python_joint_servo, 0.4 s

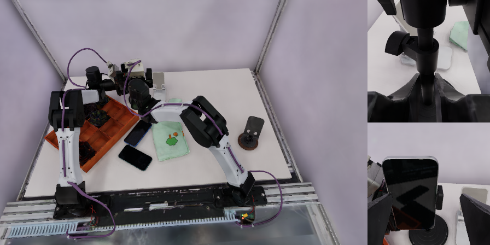R joints 50 128 93 44 42 -2, 486 98 239, 98 14 11, 15 -98 -8, 86. L joints -1 144 100 33 79 12, 555 130 97, 17 -98 -4, -99 -17 -1, 16. Camera -203 -71 835, 57 -4 -82, -7 -100 0
right.servo_j([0.866, 2.231, 1.627, 0.760, 0.726, -0.028])
right.gripper.move(0.086)
left.servo_j([-0.020, 2.514, 1.750, 0.571, 1.375, 0.205])
left.gripper.move(0.016)

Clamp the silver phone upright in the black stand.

right.servo_j([0.894, 1.801, 1.169, 0.448, 0.765, 0.296])
left.servo_j([-0.027, 2.481, 1.761, 0.616, 1.397, 0.203])
left.gripper.move(0.027)
